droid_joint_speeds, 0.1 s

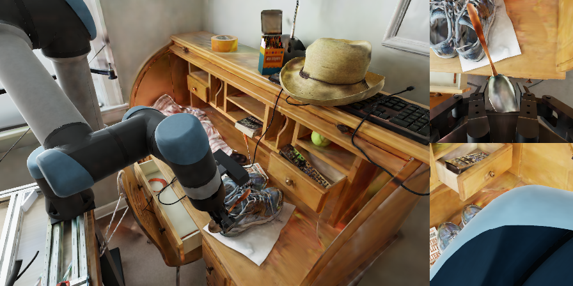R joints -256 -83 106 -116 -74 -79, 323 -462 374, 28 3 -96, 6 -100 -1, 38. Camera 121 -761 856, 43 69 -58, 85 -53 0

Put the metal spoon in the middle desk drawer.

[-0.03, -0.24, 0.04, 0.24, -0.15, 0.01, 1.00]
